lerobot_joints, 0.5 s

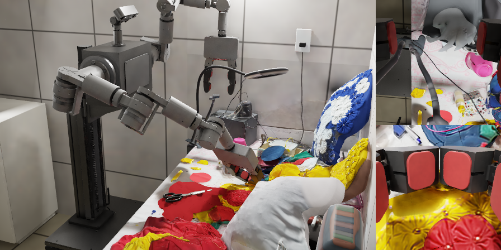R joints -18 85 145 27 -18 41 -82, 635 -21 20, 21 59 -78, 94 -33 0, 1. L joints -79 108 -79 90 -21 83 -84, 354 436 289, -1 -3 -100, 100 3 -1, 106. Camera 939 -1679 890, -32 88 -34, 94 34 0
{"right_j1.pos": -17.6, "right_j2.pos": 85.5, "right_j3.pos": 144.9, "right_j4.pos": 27.3, "right_j5.pos": -18.0, "right_j6.pos": 41.1, "right_j7.pos": -81.8, "right_grip.pos": 1, "left_j1.pos": -78.7, "left_j2.pos": 107.7, "left_j3.pos": -79.2, "left_j4.pos": 90.4, "left_j5.pos": -21.1, "left_j6.pos": 83.0, "left_j7.pos": -83.9, "left_grip.pos": 100}

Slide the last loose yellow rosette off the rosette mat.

{"right_j1.pos": -17.8, "right_j2.pos": 85.7, "right_j3.pos": 144.7, "right_j4.pos": 27.0, "right_j5.pos": -18.1, "right_j6.pos": 41.1, "right_j7.pos": -81.9, "right_grip.pos": 0, "left_j1.pos": -78.7, "left_j2.pos": 107.7, "left_j3.pos": -79.2, "left_j4.pos": 90.4, "left_j5.pos": -21.1, "left_j6.pos": 83.0, "left_j7.pos": -83.9, "left_grip.pos": 100}
